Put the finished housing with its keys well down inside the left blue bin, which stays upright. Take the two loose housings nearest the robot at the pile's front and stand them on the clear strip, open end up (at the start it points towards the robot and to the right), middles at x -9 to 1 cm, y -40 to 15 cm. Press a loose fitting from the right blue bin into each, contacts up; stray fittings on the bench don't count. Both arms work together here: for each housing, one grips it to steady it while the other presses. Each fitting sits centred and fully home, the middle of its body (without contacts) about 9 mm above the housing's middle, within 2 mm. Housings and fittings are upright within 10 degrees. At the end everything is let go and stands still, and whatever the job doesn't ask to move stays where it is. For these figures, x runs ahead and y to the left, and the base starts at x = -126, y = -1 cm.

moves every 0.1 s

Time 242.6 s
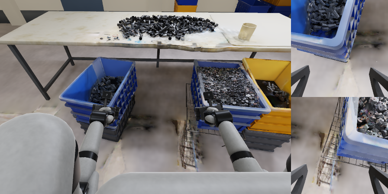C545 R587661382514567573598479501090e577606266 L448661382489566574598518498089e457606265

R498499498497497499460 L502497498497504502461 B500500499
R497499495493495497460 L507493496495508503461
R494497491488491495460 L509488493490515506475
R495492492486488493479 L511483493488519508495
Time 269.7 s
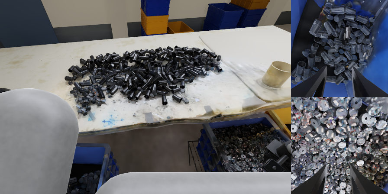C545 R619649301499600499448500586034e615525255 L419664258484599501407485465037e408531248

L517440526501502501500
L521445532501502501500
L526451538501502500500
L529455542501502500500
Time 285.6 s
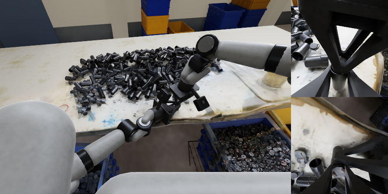C545 R533615355494599510415500447018e587535297 L534618356584511553553500415024e436592268

R500503497489499493490 L499502500
R500503496493499495490 L499502500
R501502496497498497490 L499502500
R501502496 L499502500
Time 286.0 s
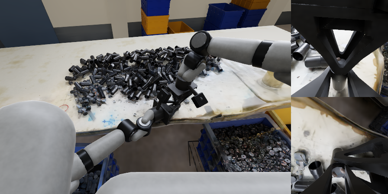C545 R533615355498600503415500447018e582535301 L534618356584511553553500415024e436592268

R502502496 L499502500
R502502496 L499502500
R502502496 L499502500
R502502496 L499502500
R502502497 L499502500
R500496499498500499514 L499502500
R499490501496500498510 L499502500
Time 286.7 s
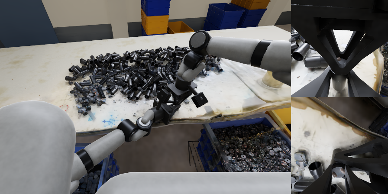C545 R534615355500600501415500447022e581535301 L534618356584511553553500415024e436592268

R499491501497500498508 L499502499
R496494502 L499502500
R499498502 L500502500
R501499502 L500502499
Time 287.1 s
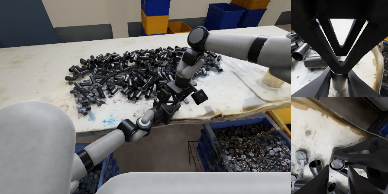C545 R533613354501600499416500446027e579533302 L534618356584511553553500415024e436592268

R501499502 L500502499
L499502500
L500502499
L500502499
R499501502500500500474 L499502500
R499502502500500500474 L499502500
R498504501500500501488
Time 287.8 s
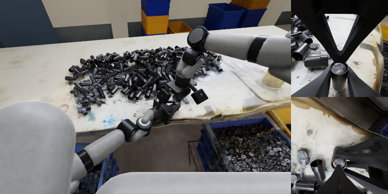C545 R533613355501600499416501446000e578533302 L534618356584511553553500415024e436592268

R499507500
R499510498e498499500
R498510498e497497500
R499507500 L499502500
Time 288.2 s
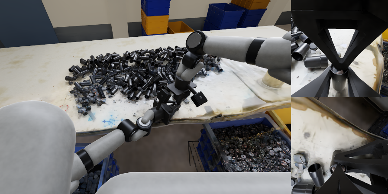C545 R533616355501600499416500446000e578534302 L534618356584511553553500415024e436592268

R500508500 L499502500
R499507499
R498505498
R498496499 L500502499
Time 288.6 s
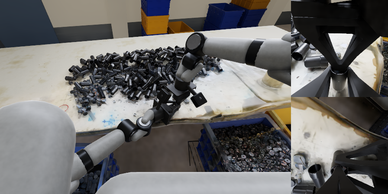C545 R533617355501600500415501447000e578533302 L534618356584511553553500415024e436592268

R498489500
R498480500
R500474501e495475497 L499502500
R500483501e495481498 L500502499
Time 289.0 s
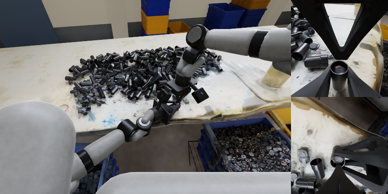C545 R534611355502600499416501446000e577529302 L534618356584511553553500415024e436592268

R499492503
R496499502 L499502500
R497500501
R497500501 L500502499
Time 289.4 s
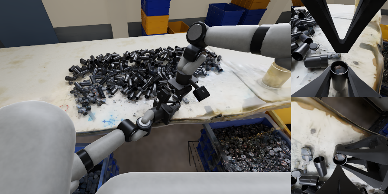C545 R534610355502600499416501446000e576527302 L534618356584511553553500415024e436592268

R497500500
L499502500
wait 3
L500502499
hold
R507492497500500500534 L500502500500500501523
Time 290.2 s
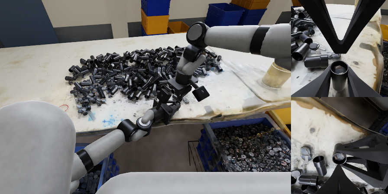C545 R533610355501600499416500446004e577526301 L534618356584511553553500415024e436592267

R514484495500500500534 L500502500500500501523
R530486484501505499526 L495491497499500502520
R542492473501510499506 L494474493499501502500
R554503464500514498500 L493468495497505510500
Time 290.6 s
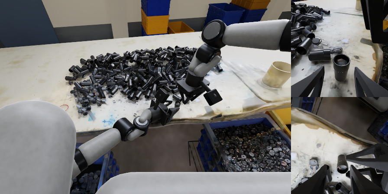C545 R543607346499600499412499453034e587520293 L530617354583520552553500415044e432588268

R558507462500516498500 L496466498495510517500
R556510459500517498500 L500469501494514521500
R555513459501518499500 L505476500493517523500
R554517460501518499500 L508481500493518525500
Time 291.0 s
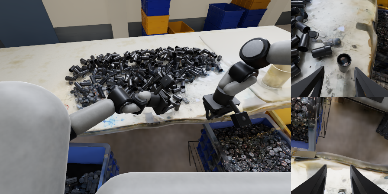C545 R563612329500600499403499475034e601515276 L527612355578553533537503407044e427572280

R554521461500519499500 L509480502493518524500
R551525462500519499500 L514479505496520523500
R550531459499519499500 L516482507499522523500
R548533459499519500500 L518486509502523523500
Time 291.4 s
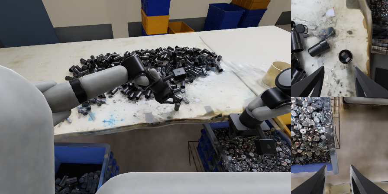C545 R583623315500600500400500502034e609514262 L528610357559580509511504401044e436555295

R547533461500519500500 L519487510504524522500
R547534460499519500500 L521489512506526520500
R547535459499519500500 L523491513508528518500
R548535459499519499500 L523493512508529518500
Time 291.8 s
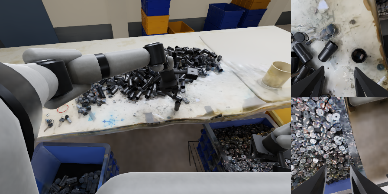C545 R601636300499600501404499528034e612516254 L531610364534594500476509403044e451542304

R547535458498519499500 L524495510508529518500
R545537460498518499500 L524495511508528519500
R544540460499518500500 L524497510507528519500
R532542466498514501500 L523497508506526517500
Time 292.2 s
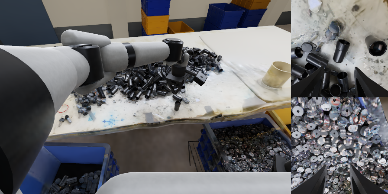C545 R619651286500600501414500551034e614523254 L535611371507600503443506418044e468537308

R522543473497510500500 L521498506506523515500
R506538488499504501500 L518501503505518512500
R498532497 L516502501503515509500
R497522499 L512505498501510505500
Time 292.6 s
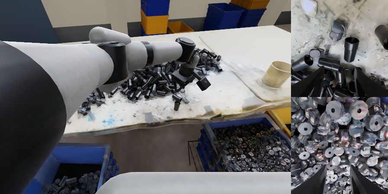C545 R623665281500600500417500556034e614533259 L538613375493599509427501432044e479536308

R498515499 L510507496500505502500
R499507500 L510504495500504500500
R501502501 L509500495500504500500
L509497495500504500500
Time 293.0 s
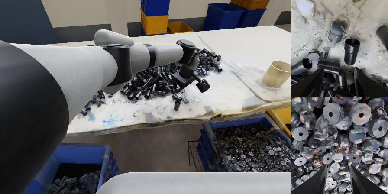C545 R622667281500600499417500556034e614536260 L538615375492599508426500432044e480537308

L509497495500503500500
L509497495500503500500
L509497496500503500500
L507498497
L505499498
